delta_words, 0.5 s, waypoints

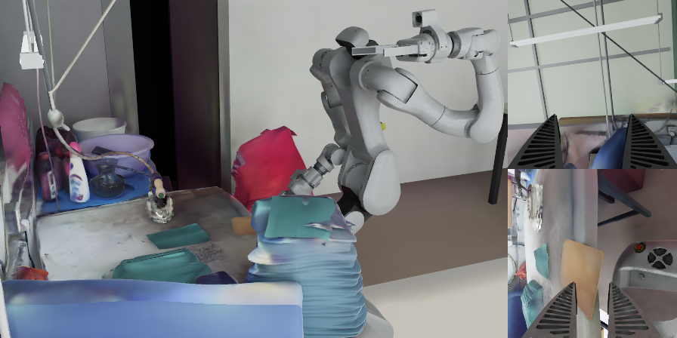R 82 928 2008, -69 68 -25, 64 73 23, 56. L 293 212 1440, -90 1 -43, -43 11 90, 119. Camera 956, 0 34 94, 100 0 0

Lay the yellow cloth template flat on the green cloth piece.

R left 22 down 15 near 10 tipleft 1 open 1 L right 0
